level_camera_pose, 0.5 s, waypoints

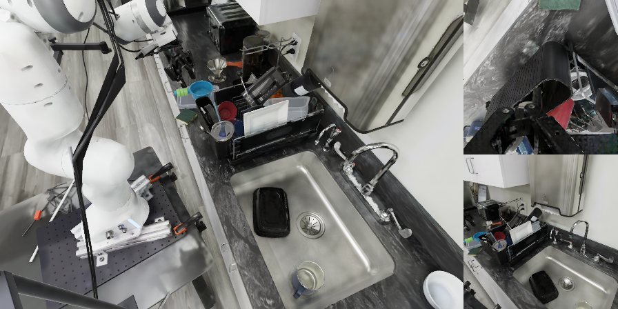R -173 614 829, 35 92 -21, 47 2 88, 60. Camera 841, 0 80 60, 100 0 0
R457653457535592479547502588060

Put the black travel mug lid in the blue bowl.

R465648440541582460576493564060
